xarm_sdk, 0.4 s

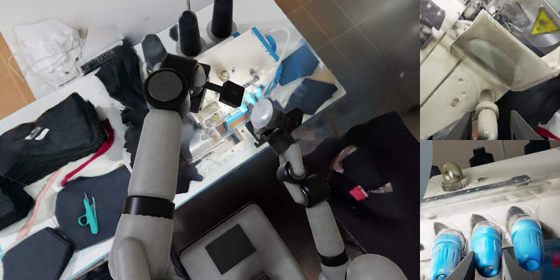R 451 -272 178, 100 -2 -1, -2 -97 -22, 18. L 530 -137 239, -2 1 -100, -66 75 2, 26. Camera 320 -45 842, 18 -12 -98, -56 -83 0
right.set_servo_cartesian([451.3, -272.0, 178.4, -93.6, -77.1, -87.5])
right.set_gripper_position(168)
left.set_servo_cartesian([529.6, -137.3, 239.3, 179.1, -0.4, -138.5])
left.set_gripper_position(249)

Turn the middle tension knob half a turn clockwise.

right.set_servo_cartesian([451.8, -270.8, 180.5, -90.4, -48.6, -90.5])
right.set_gripper_position(108)
left.set_servo_cartesian([530.5, -139.5, 241.4, 179.8, -0.2, -114.5])
left.set_gripper_position(257)
